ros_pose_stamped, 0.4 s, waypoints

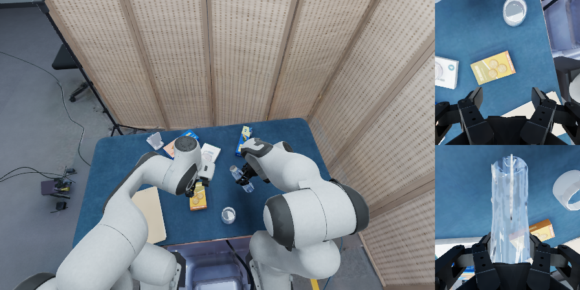R 376 -137 143, 4 54 -84, -93 32 17, 43. L 281 78 282, 1 2 -100, -97 25 -1, 68. Camera -106 -13 1163, 56 -2 -83, -4 -100 -1
right_pose: {position: {x: 0.3763, y: -0.1366, z: 0.1433}, orientation: {x: -0.539, y: 0.794, z: 0.222, w: 0.173}}
right_gripper: {position: 0.0432}
left_pose: {position: {x: 0.2806, y: 0.0775, z: 0.2823}, orientation: {x: -0.613, y: 0.790, z: 0.005, w: 0.010}}
left_gripper: {position: 0.0677}

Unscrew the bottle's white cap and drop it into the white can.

right_pose: {position: {x: 0.3398, y: -0.1345, z: 0.1511}, orientation: {x: -0.563, y: 0.714, z: 0.304, w: 0.282}}
right_gripper: {position: 0.0038}
left_pose: {position: {x: 0.2856, y: -0.0009, z: 0.2727}, orientation: {x: -0.572, y: 0.821, z: 0.003, w: 0.000}}
left_gripper: {position: 0.0683}
